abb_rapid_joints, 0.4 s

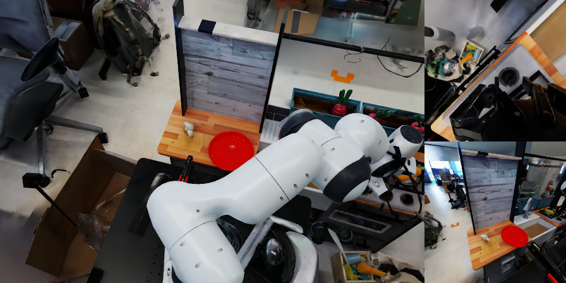R joints -40 71 -4 -73 6 142 -3, 507 -478 51, -2 1 -100, 68 73 0, 51. Camera -185 -96 1265, 50 15 -85, 29 -96 0
MoveAbsJ [-39.7,71.1,-4.4,-72.6,6.2,142.5,-3.4], vmax, fine, tool0;
g_MoveTo 51.2;

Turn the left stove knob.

MoveAbsJ [-39.8,74.1,-4.2,-69.4,6.4,143.0,-3.2], vmax, fine, tool0;
g_MoveTo 51.0;
